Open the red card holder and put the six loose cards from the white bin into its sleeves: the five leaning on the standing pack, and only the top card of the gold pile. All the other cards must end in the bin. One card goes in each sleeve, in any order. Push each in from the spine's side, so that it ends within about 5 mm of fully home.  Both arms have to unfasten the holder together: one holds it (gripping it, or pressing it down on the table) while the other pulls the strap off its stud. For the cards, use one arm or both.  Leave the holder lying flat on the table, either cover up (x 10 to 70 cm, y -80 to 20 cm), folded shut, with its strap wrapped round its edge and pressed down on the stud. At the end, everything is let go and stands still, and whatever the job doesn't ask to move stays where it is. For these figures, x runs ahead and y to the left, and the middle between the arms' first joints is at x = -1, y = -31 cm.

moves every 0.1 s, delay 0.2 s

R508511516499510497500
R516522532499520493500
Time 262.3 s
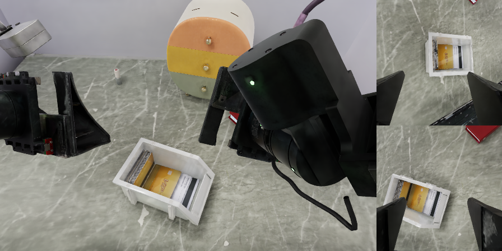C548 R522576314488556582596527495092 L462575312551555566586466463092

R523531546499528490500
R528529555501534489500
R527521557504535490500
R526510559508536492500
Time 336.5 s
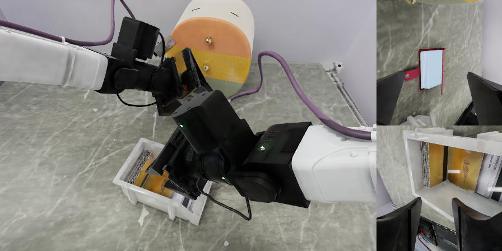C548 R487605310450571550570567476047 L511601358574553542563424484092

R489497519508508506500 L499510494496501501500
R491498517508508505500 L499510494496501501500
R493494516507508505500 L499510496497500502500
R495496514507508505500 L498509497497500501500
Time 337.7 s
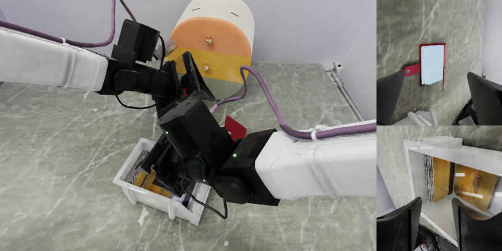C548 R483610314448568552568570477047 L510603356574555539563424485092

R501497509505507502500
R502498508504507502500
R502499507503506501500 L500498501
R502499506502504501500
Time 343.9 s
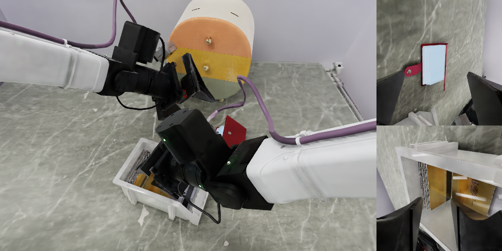C548 R482613315450567555566571474034 L510603356574555538564424486092

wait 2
R500500501
R500501500
R500502500
R500504500
R500505500499500499500
R500506500
R500505500
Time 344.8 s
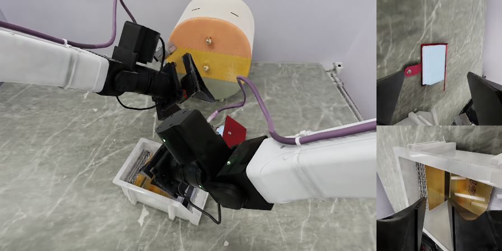C548 R483614315451568555567570474034 L510603356574555538564424486092

R500504500
R500503500
R499502499
R499502499
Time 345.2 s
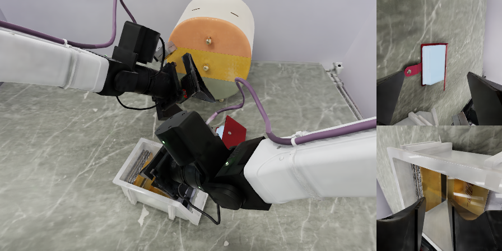C548 R483615315451569554567569473034 L510603356574555538564424486092

R499502500
hold
hold
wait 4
R501502499
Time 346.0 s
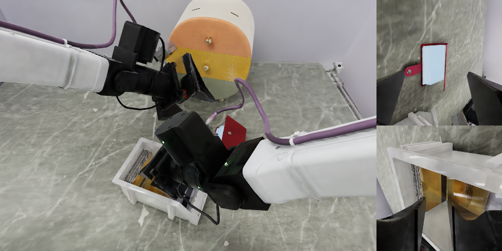C548 R483615315451568555567569474034 L510603356574555538564424486092

R501501498
R501501498
R501499499
R501496500
R500493500501500501500
R500491499
R500492499501500501508
R500493500501500501508
R501494500501500501515
R501495500500500501509
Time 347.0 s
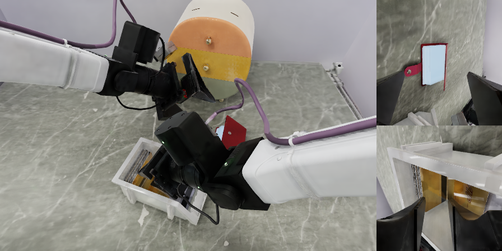C548 R482615315451568555567570474041 L510603356574555538564424486092

R501495500500500501506
R501495499
R500495499
R500495499
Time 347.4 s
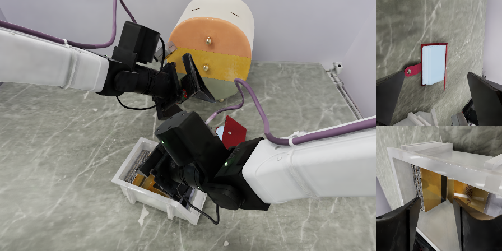C548 R482615315451568555567570474050 L510603356574555538563424486092

R500495499
R500495499
R500495499
R500496499
R500498499
hold
R501502499
hold
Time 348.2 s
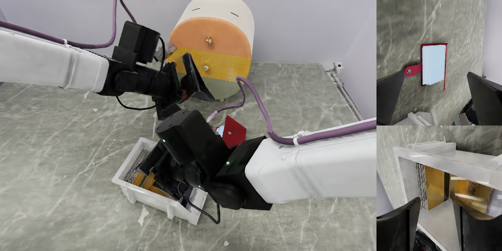C548 R482614315450567555566570474050 L510603356574555538563424486092

hold
R500501499500500500495
R500501499500500500495
hold
hold
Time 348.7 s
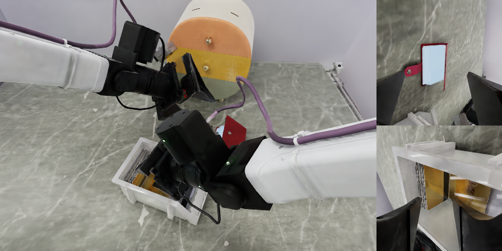C548 R482614315450567555566570474046 L510603356574555538563424486092

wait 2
R500501500
R500502500500500499500
R500503500
R500503501
R500504501
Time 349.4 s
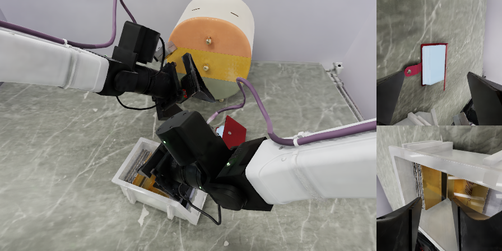C548 R483615315451568555567570474046 L510603356574555538563424486092

R500505501499501499500
R500506500
R501507501499500498500
R501507501
R501507501
R500507500
R500507500
R500507500
R500506500
R499502501
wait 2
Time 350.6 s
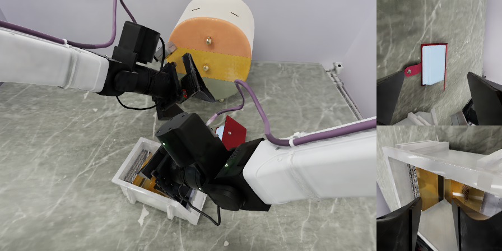C548 R483616314452569554568569473046 L510603356574555538563424486092

R499500501500500500506
R499500500500500500506
R499500500500500500505
hold
hold
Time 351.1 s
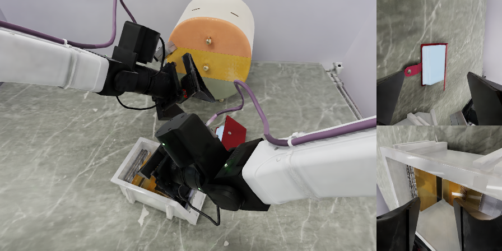C548 R483617314452569554568568473051 L510603356574555538563424486092

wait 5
R499494501501500501500
R499490501502500502500
R498485502503500503500
R498481502503500504500
R497478503504501504500
R496475504504502503500
R494473505504502503500
R494473507504503503500
R496480505504503503500
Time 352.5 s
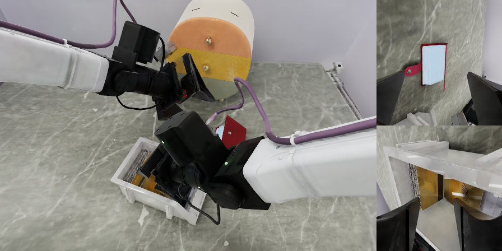C548 R483615315452569554568568473051 L510603356574555538563424486092

R498487503503503503500
R499491501503503503500
R499493501503502503500
R499495501503502503500
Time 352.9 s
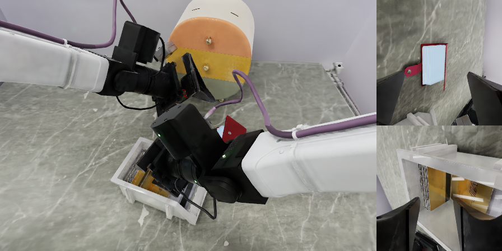C548 R482613316452568555568569473051 L510603356574555538563424486092

R499497500502502503500
R499497500502502503500
R499497500502502503500
R499498500502502503500
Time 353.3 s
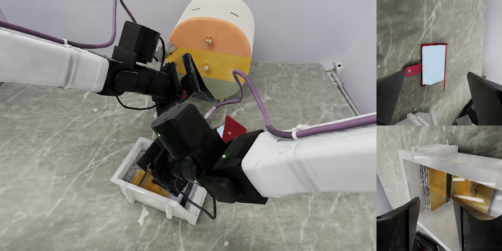C548 R482612316452568556567569473051 L510603356574555538563424486092

R500498499502502502500
R500498499502502502500
R500499499501502502500
hold
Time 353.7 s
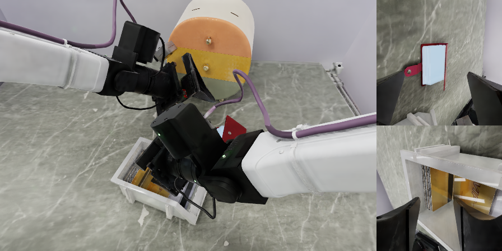C548 R481612317452567556567570474051 L510603356574555538563424486092

hold
hold
R500497500
R500497500
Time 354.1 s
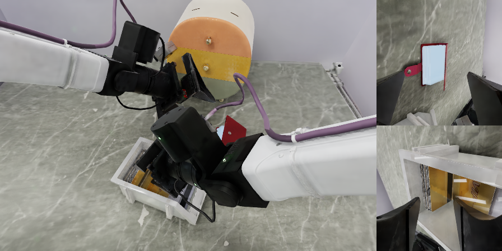C548 R482613316452567557566570473051 L510603356574555538563424486092

R500498500
R500498500
R500499500
R501501500
R501503499500500499506
R501505499500500499506
R500503500
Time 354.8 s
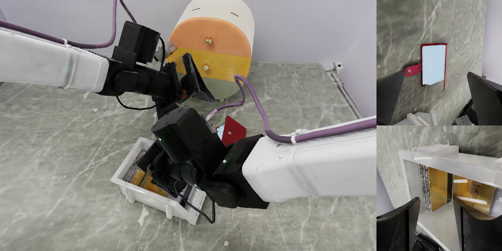C548 R482613316452566557565571473053 L510603356574555538563424486092

R500503500
R500503500
R500503500
R500503500
R500503500
R501503500
R500503500
R500503500
R500503500
R500503500
R500503500
hold
